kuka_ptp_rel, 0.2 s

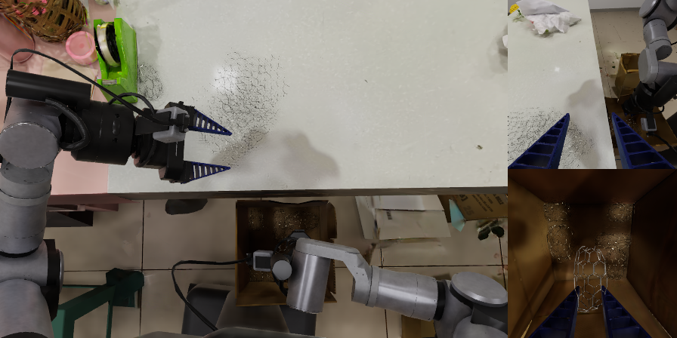R joints -35 -37 79 -111 -24 79 -101, 181 -105 -189, 7 5 -100, 99 13 7, 30. L joints -25 37 5 -112 96 87 139, 344 69 170, 7 -91 -42, -100 -7 0, 57. Camera 213 12 804, 16 1 -99, 11 -99 1

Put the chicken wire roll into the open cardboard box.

R: PTP_REL {A1 1.11, A2 1.83, A3 1.13, A4 6.43, A5 1.58, A6 -4.95, A7 -1.12}
R: GRIP(23.6)
L: GRIP(58.0)
